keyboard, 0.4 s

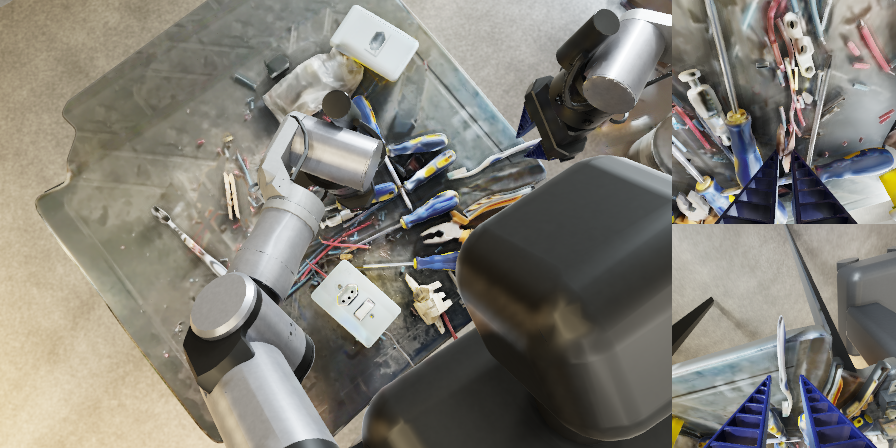R 291 1234 358, -17 98 -6, 34 0 -94, 30. L 36 1253 316, 13 98 13, -25 -10 96, 14. Camera 1276, 0 98 19, 100 0 0

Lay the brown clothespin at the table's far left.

R> x1 L> a6 r42 w3 x5
